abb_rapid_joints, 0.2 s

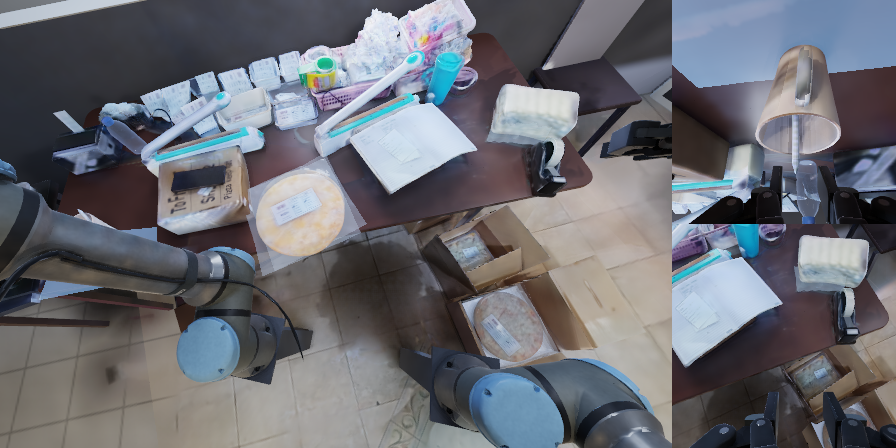R joints -72 -54 -110 -78 82 15, 374 -342 435, 50 0 -86, 1 -100 1, 38. L joints 12 -107 -106 -66 44 -79, 209 856 165, 71 6 -70, -9 100 -1, 30. Camera 81 -6 749, 38 14 -92, 17 -98 -8
T_ROB_R: MoveAbsJ [-72.5,-53.6,-110.3,-78.2,82.4,14.6], vmax, fine, tool0;
T_ROB_R: g_MoveTo 37.6;
T_ROB_L: MoveAbsJ [12.2,-106.6,-106.5,-65.9,44.1,-79.2], vmax, fine, tool0;
T_ROB_L: g_MoveTo 30.1;

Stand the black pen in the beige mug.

T_ROB_R: g_MoveTo 37.9;
T_ROB_L: MoveAbsJ [13.4,-103.5,-103.7,-72.7,44.3,-77.5], vmax, fine, tool0;
T_ROB_L: g_MoveTo 29.6;
